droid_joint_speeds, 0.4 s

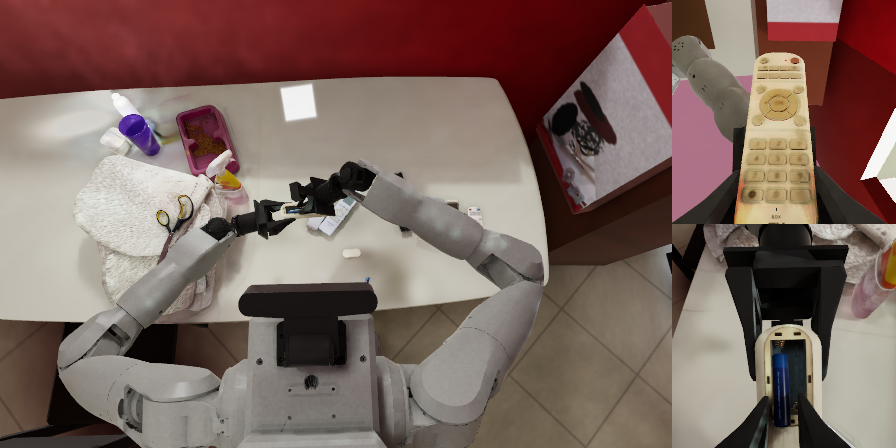R joints -50 -42 64 111 -24 -41 55, 466 44 270, -10 67 -73, 99 15 0, 18. L joints 14 53 -45 -102 -123 24 -46, 464 79 251, 17 -96 22, 98 18 0, 44. Camera 79 -27 1302, 31 -2 -95, -2 -100 1

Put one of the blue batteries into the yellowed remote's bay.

[0.03, -0.02, -0.10, -0.13, -0.24, 0.15, 0.20, 0.80, 0.00, 0.00, 0.00, 0.00, 0.00, 0.00, 0.00, 1.00]
